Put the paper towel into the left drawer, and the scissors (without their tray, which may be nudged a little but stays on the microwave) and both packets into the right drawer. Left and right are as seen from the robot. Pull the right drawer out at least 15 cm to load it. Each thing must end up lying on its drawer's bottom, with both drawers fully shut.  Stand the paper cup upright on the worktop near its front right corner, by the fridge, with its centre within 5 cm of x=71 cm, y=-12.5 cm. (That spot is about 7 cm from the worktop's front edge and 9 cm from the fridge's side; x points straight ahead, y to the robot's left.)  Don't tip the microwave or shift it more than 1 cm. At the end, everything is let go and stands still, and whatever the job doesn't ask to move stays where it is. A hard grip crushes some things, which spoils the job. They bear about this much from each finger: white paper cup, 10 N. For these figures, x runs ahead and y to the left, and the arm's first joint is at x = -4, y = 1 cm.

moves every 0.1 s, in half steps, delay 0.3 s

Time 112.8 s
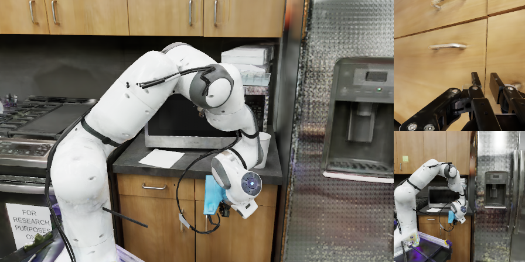C520 R522674525478565573508427568020e499530440

R433484514529490503500
R434488517530492503516
R434490523533492502516
R422494528537490503513
R442500524530494503500
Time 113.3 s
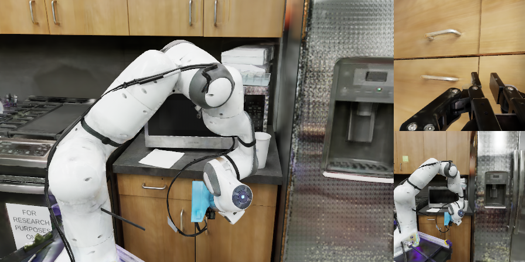C520 R507672523470555578504419559020e499528436

R442502526532494504500
R439500529535494503500
R427496532539492504500
R445498527532494504500
R443500528532494504500
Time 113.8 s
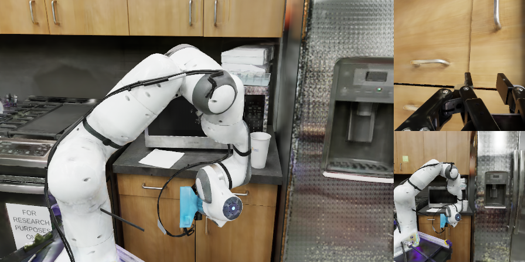C520 R491670526460542582501411546036e502532436

R439498529535492503500
R427496532539490504500
R445498527532492504500
R444502533532492504500
R442502538532492504500
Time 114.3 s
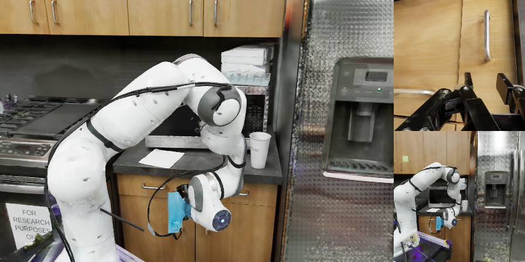C520 R479670529454529584500406533036e505538437

R438502545533492502500
R437506560529496503500
R447510569523498501500
R463510566516500501500
R477512566513504500500
